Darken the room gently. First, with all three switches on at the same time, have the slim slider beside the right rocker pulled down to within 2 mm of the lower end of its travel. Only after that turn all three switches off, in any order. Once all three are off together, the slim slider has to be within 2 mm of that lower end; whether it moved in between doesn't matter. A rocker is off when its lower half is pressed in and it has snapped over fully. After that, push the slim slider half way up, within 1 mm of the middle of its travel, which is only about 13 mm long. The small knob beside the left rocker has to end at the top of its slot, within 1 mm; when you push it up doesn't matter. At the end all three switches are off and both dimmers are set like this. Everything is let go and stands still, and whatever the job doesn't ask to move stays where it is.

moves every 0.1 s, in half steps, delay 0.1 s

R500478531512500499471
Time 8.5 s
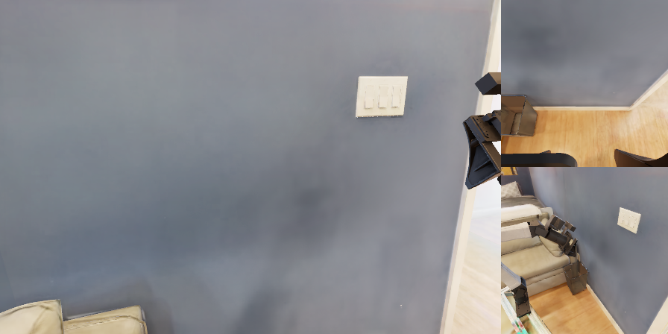C514 R602538367482565574597500524073

R498458561525500499471
R498438590535498499481
R498432606541498497500
R501432610540498495500
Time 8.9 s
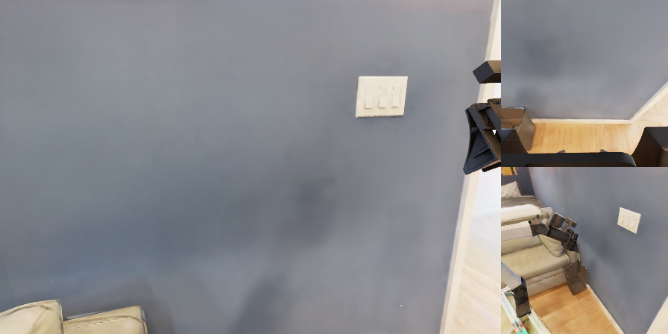C514 R601530377481554582597497524046

R501434608542498495500
R501430608542498495500
R502428607542498495500
R503426609542498495500
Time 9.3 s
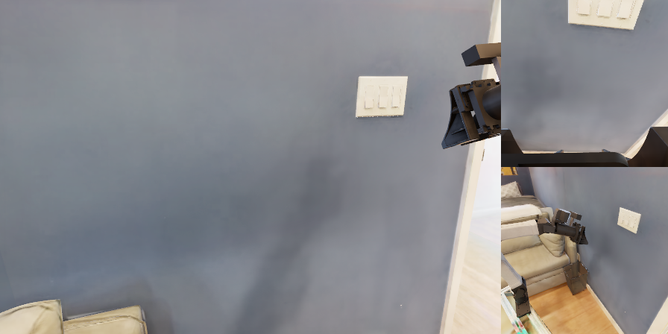C514 R600521392481537591597491524044

R501428608544498494500
R500428606544498494500
R500430606542498495500
R500428606542498495500
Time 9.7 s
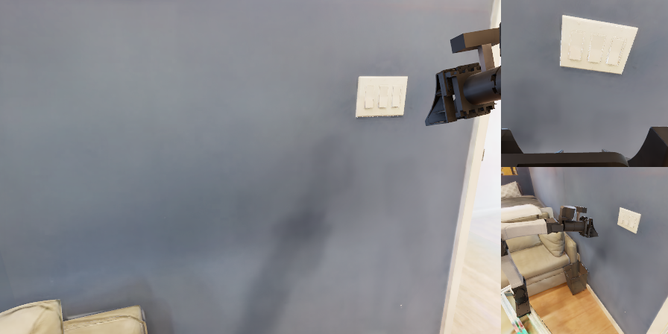C514 R601510408482518597597485521044

R499426604544498494500
R499428602544496494500
R496430601544496494500
R499432602542496495500
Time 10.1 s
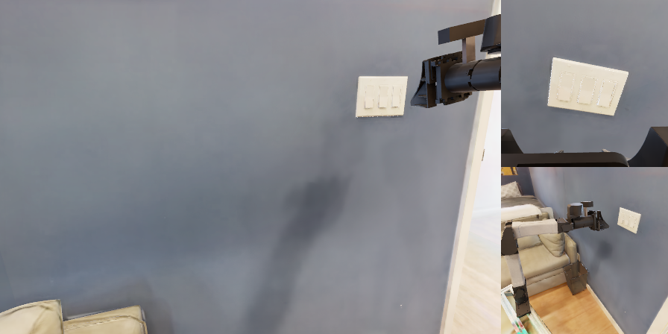C514 R600498423481497598596479518044

R498432600542496495500
R498456569530496496500
R500480537517498495500
R499502513507498496500
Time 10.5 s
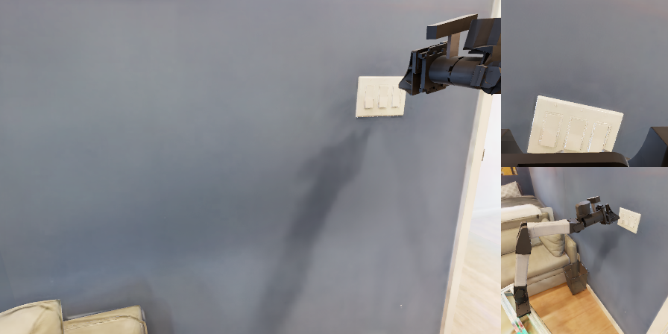C514 R600490435481480596596476515044

R498506509
R499512511
R499518511
R501520510
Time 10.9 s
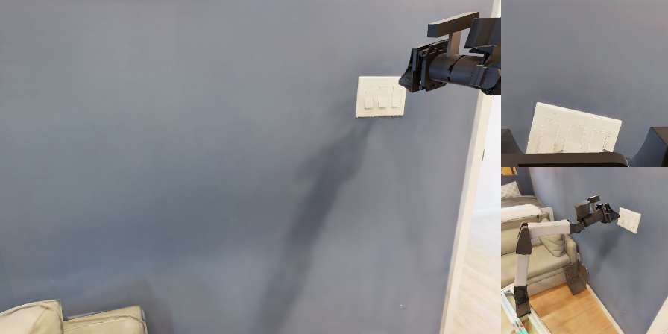C514 R600488435480477595596475514044

R501520510
R500518508
R501512504
R500506500
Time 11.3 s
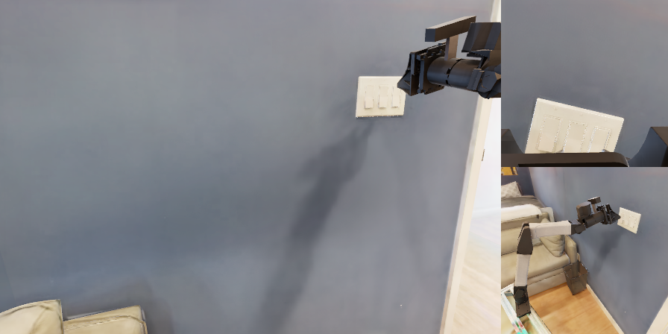C514 R600490436479479596595474515044

hold
hold
R511514524498500499500
R519526547497500497500
R524532558498500494500
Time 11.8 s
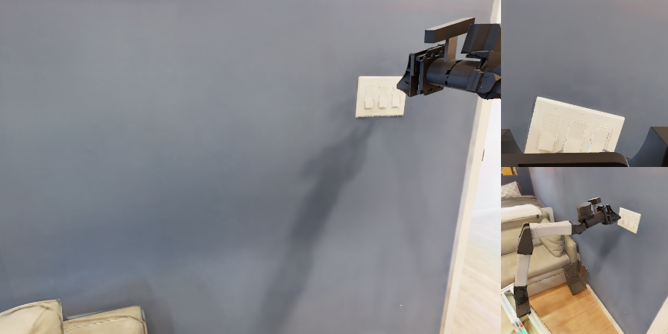C514 R601491439479479595595474515044

R524536558496500495500
R515528546498498494500
R508508535
R504500524
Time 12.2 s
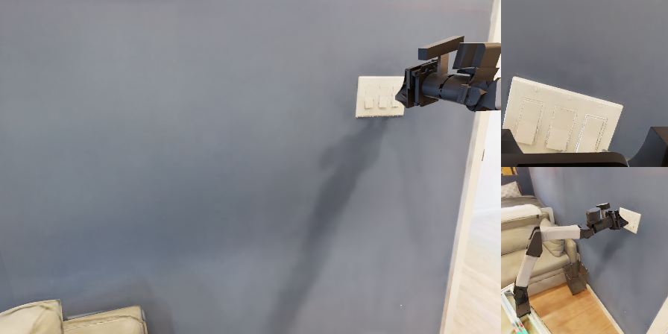C514 R605498448479481596595472515044

R503498520501498498500
R503500518
R503504518
R501506512
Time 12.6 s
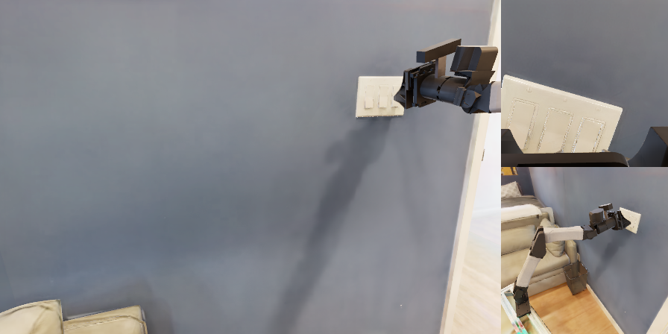C514 R606498451479480596594471515044

R502510514
R500508516
R501506518
R499508513
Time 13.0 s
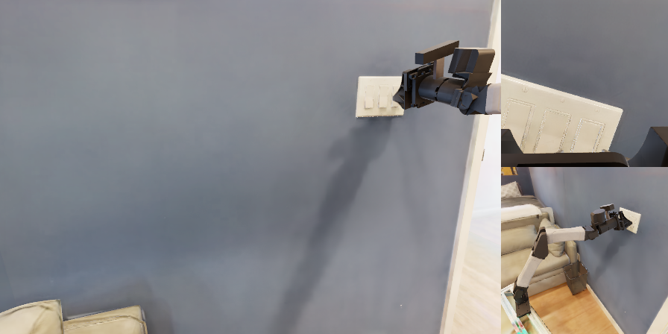C514 R606498453478479595594470515044

R500510506495500497500
R501510502495500497500
R501508502
R501508502
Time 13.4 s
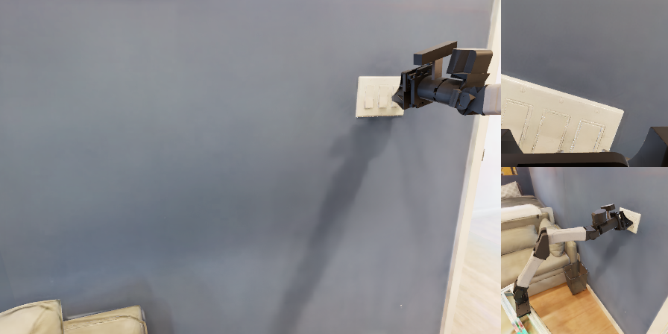C514 R606498453478479595594470515044

R501508502
R501506502
R501504502
R501504502
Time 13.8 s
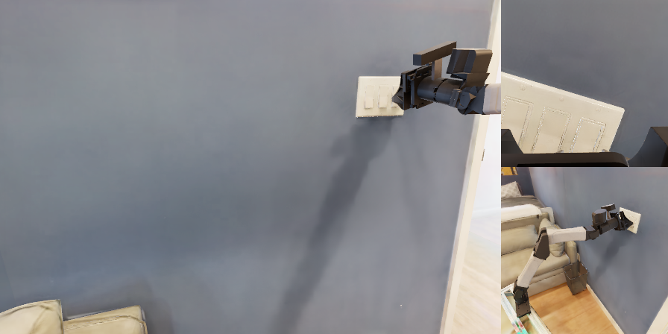C514 R606499454478480596594469515044

hold
hold
hold
hold
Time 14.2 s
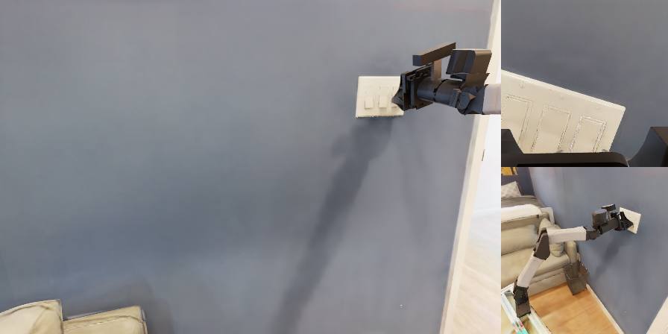C514 R606500454478481596594469515044

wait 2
R498488509502500501500
R498480517506498500500
R500484515
R500496506
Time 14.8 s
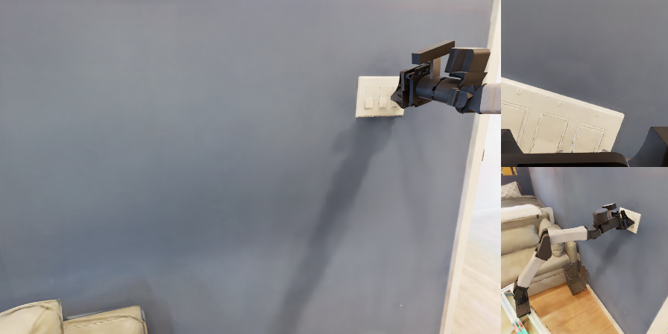C514 R606496456478478595594469515044

R500506500
R498506501
R498506501
R498504501
R499510502496500501500
R499516504
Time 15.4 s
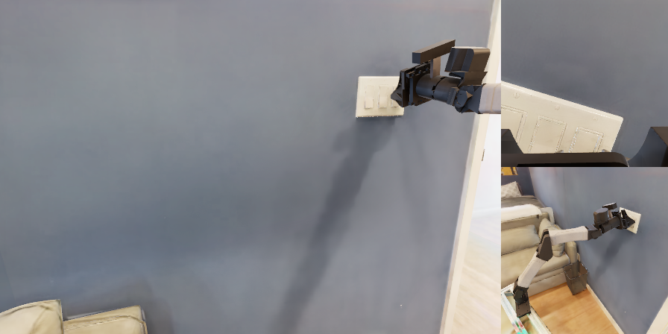C514 R606497456477478595594469515044

R498518507
R498520509496500501500
R498522509
R498520507
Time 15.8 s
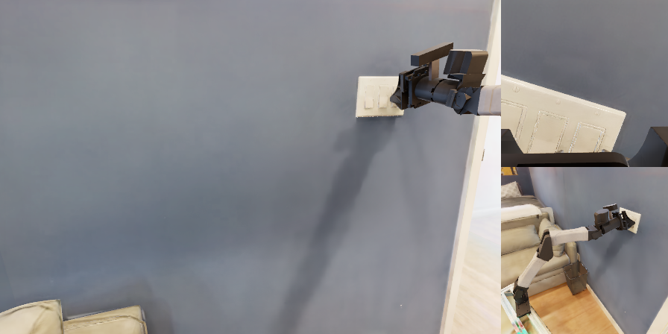C514 R606500457477480595594469516044

R499514504498500501500
R499512504
R497514505496500501500
R498518507
R498518507
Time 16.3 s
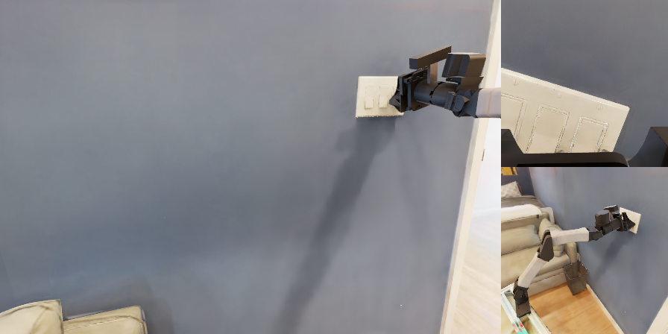C514 R606501457477481596594469516044

R498518507
R498518507
R498518507
R498518507
R498518507
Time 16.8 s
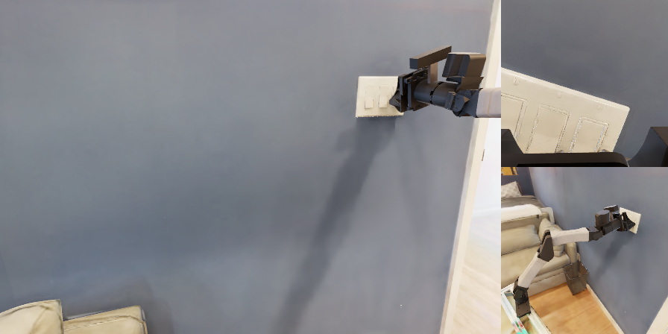C514 R606501457477481595594469517044

R500518506
R498518507
R497518505
R500516506
R502518506
R500518506
R500518506
R499508502
R498500501501502502500
R498500501501502502495
R501500502501502502495
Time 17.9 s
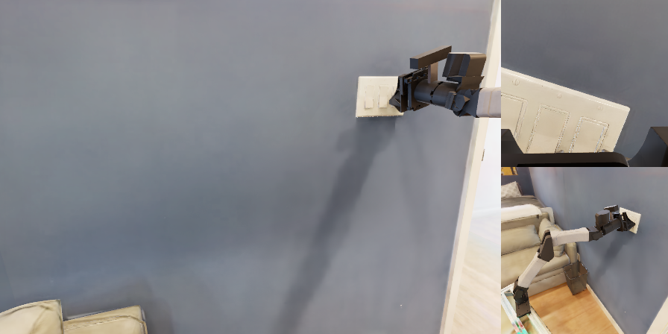C514 R606501457476481595594469517043

R502500501501504502492
R505498503500504500492
R505498503500504500495
R504498501500504500492
